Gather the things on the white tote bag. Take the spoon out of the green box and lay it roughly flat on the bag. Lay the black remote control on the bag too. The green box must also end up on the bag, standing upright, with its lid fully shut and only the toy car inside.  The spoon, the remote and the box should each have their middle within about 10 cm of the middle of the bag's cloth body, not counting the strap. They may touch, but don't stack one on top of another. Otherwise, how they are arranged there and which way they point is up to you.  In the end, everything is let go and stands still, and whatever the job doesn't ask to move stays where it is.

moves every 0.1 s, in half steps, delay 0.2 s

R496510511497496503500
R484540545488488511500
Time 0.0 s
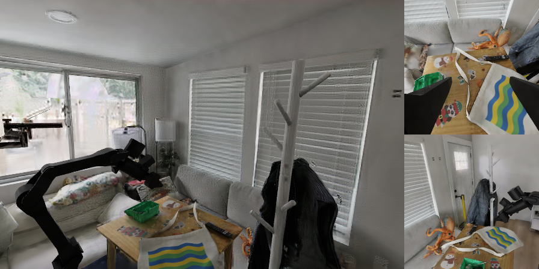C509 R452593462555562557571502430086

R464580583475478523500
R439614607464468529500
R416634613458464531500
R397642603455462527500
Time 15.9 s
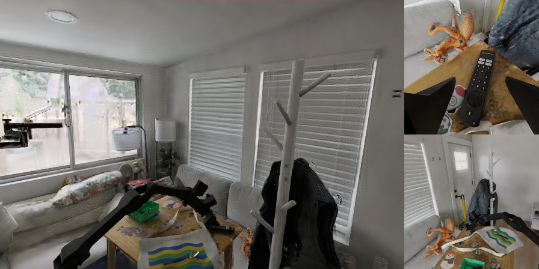C509 R524653491574566513518500402088

hold
hold
hold
hold
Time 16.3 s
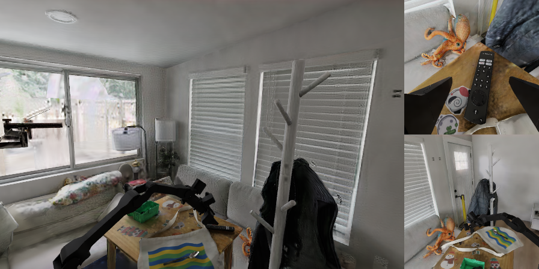C509 R524653492574566511515500401086

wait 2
R504506499500502500486
R506514501500504502486
R508518500
R508520498500504502505
R504512499
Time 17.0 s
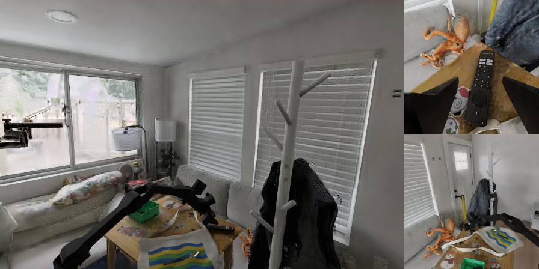C509 R524654492574566510514500401070

R504512499
R504512499
R502514500
R502514500
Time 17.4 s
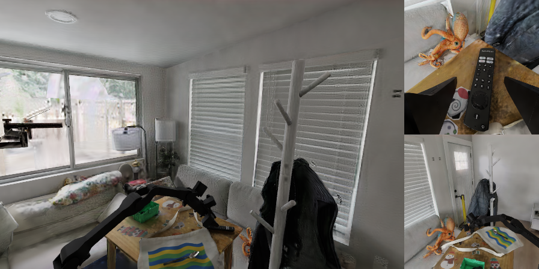C509 R525657492574566510512500401071

R502514500499500502495
R502512500499500502495
R500510502
R501510498
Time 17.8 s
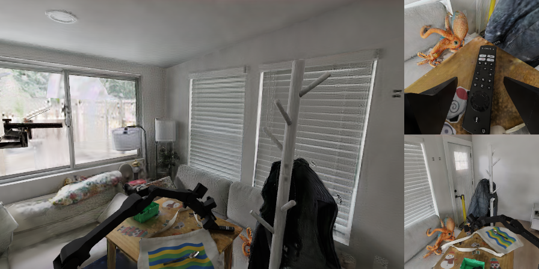C509 R526659492574567509512500401066

R502510500
R502510500
R500508502
R502508500
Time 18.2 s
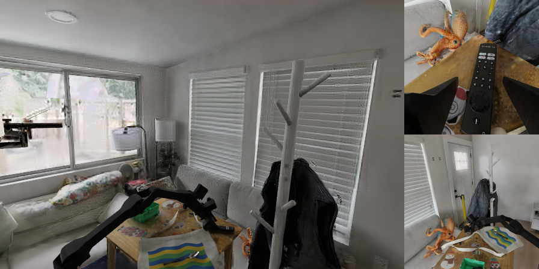C509 R526661492574567509512500401067

R502510500
R502512500
R502512500
R500508500
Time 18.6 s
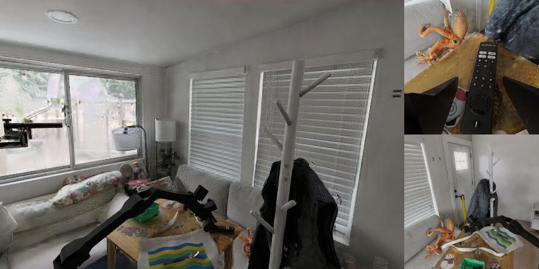C509 R526662492574567509512500401067

R500504500500500500460
R500502500500500500460
R500500500500500500468
R500504498500502500484
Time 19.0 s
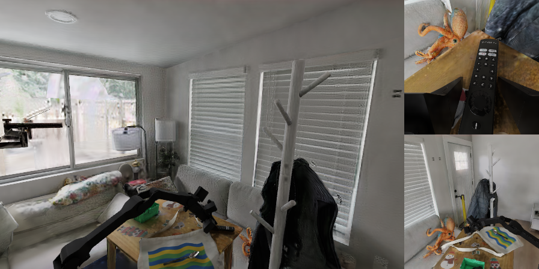C509 R526664492574567509512500401037

R500500500500500500484
R500500500500500500484
hold
hold
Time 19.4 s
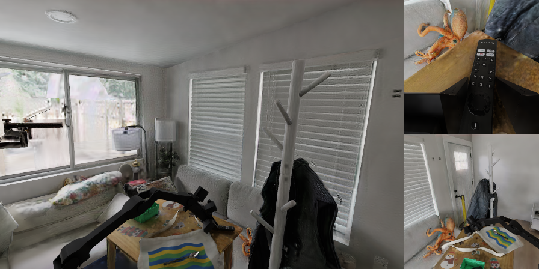C509 R526664492574567509512500401036

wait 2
R511482504501498496490
R522464507501496494490
R516434506502494489490
R507408502504496489490
R500442500501498494490
R500476500
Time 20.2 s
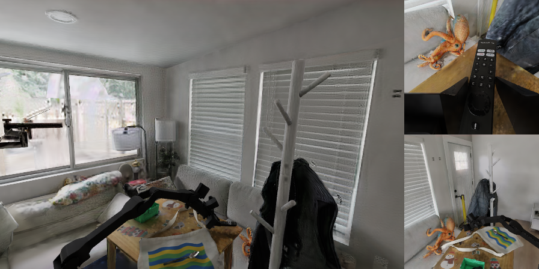C509 R529656492576564511514500401036

hold
R500504500
hold
hold
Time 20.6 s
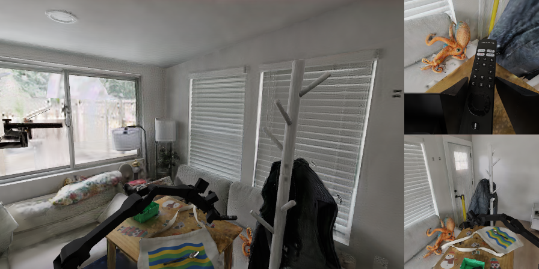C509 R529650493578562512515500401036

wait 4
R501500496
R504498489
R505502476499498502490
R506498464499496502490
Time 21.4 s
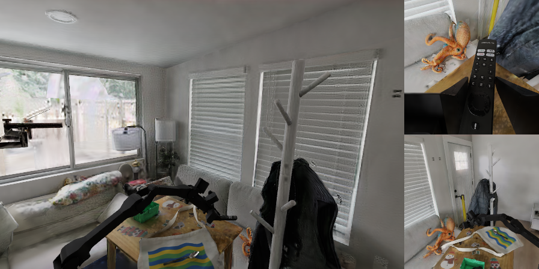C509 R529651492577562512515500401036

R505496452499494504490
R502498442497492505490
R500498432497492505490
R494500423497492505490
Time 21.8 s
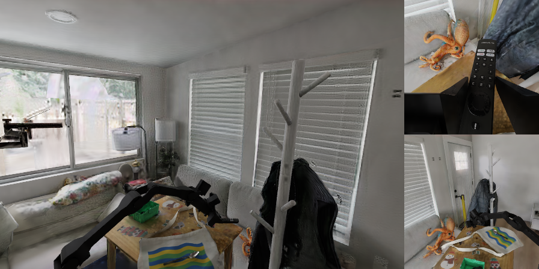C509 R530650485576564513518500402036

R488502415497492505490
R479504411497490505490
R470506409499490502490
R461508406499490502490
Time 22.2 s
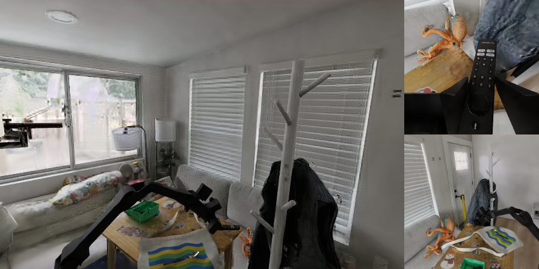C509 R529650469572567516523499403036

R452510404499490502490
R443512407499488504490
R435514411499488502490
R431514418500490500490
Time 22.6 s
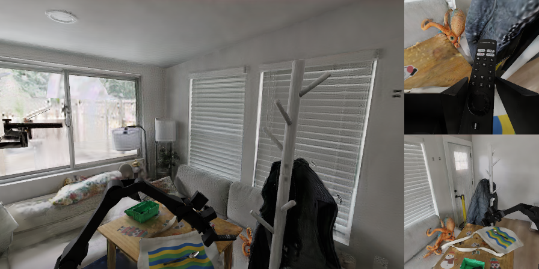C509 R519651447569569522531499405036

R427518427500490500490
R424518434500490500490
R424518442502490500490
R428518449502492500490
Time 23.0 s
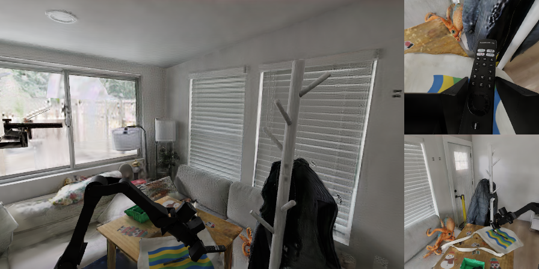C509 R505653432567569527537499407036

R434518458501494498490
R443514466500494498490
R453512476
R465508484502496500490
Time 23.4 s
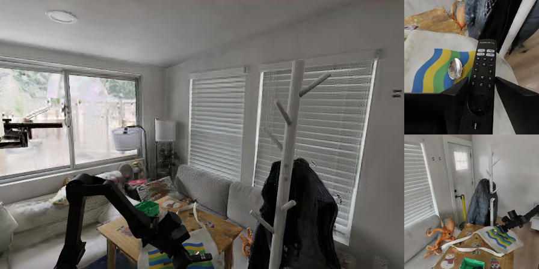C509 R492656423567568531542500409036

R479506491
R491502496
hold
hold
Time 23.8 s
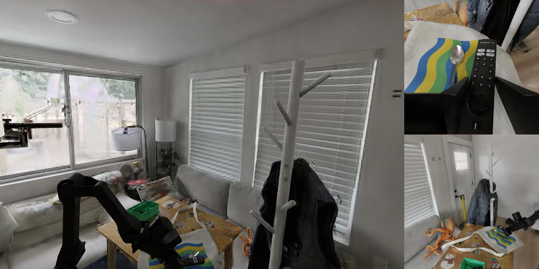C509 R487657421566567532543501410036

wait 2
R500504500
R500508500
R500510500
R500512500
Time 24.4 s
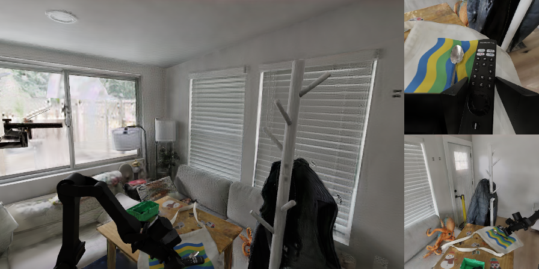C509 R487657421567567532543501410036

R500510500
R500510500
R500510500
R500510502
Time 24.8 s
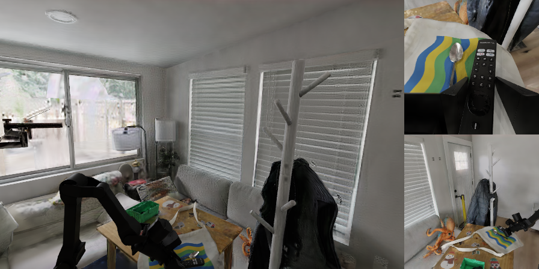C509 R487659421567567532543501410036

R500510500
R500512500
R500510500
R500508500
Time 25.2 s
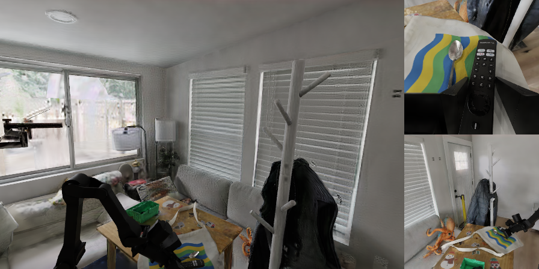C509 R487661421567567533543501410036

R500506500
hold
hold
hold
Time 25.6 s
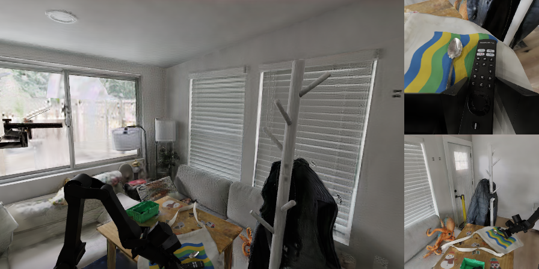C509 R487662421566567533543501410036

hold
R500500500500500498518
R500502500500500500518
R499474502500500500515
R497448505
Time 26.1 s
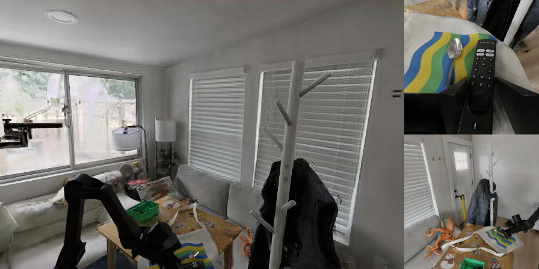C509 R487662421567567533543500410057

R495440512493500512492
R493446520488500526492
R490450525485500530488
R488452528485500530495
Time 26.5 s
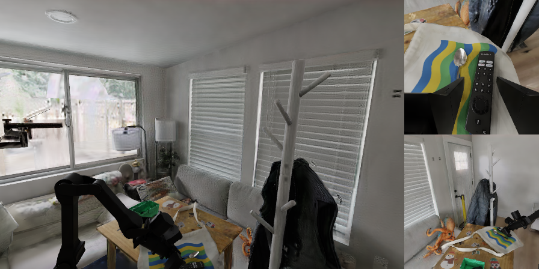C509 R486652424560574530544500410040

R494470516492502518495
R499490504497502505505
R500504498
hold
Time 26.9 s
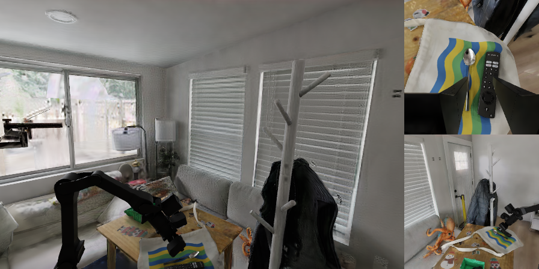C509 R485645427550583525544500410037

hold
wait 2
R500500508500498502500
R496500536499492506500
R495496575498486511500
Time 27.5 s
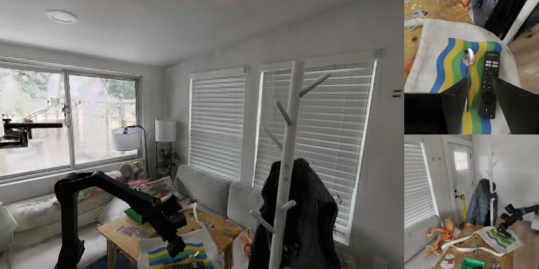C509 R485646427550583525544500410036

R486494612497480515500
R472494640494476518500
R452494660493472520500
R428496672489470521500
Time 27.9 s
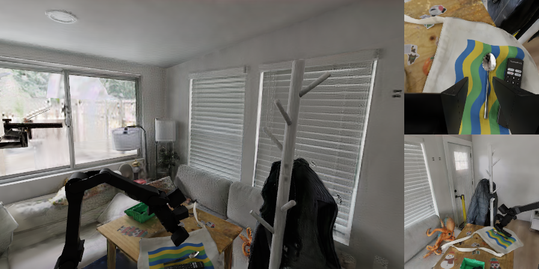C509 R482645448539588528555503417036

R404498675486470520500
R382500668484468518500
R368504651483468514500
R361504630482470512500
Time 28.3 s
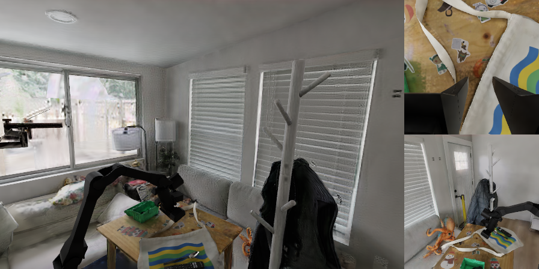C509 R467645478522594526569504428036

R365506606483474508500
R379504580485478506500
R407504551488484503500
R443502528492492502500
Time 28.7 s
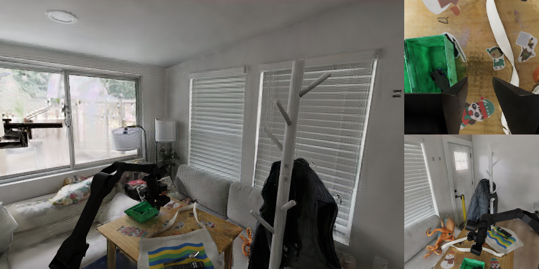C509 R440647502510598518582502443036

R478500511
hold
hold
hold
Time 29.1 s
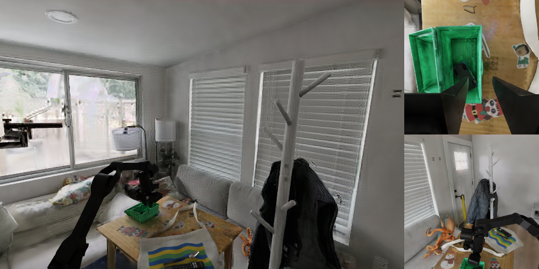C509 R429647507508599513585500448036

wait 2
R501506504499498502495
R505512505495498503495
R503516503491500504500
R503514503493500504500
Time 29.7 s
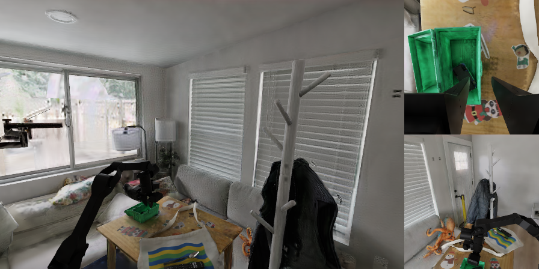C509 R430648507508599512585500448030

R503512503495500503500
R501506504
R500508502499500502494
R500508502500500502494
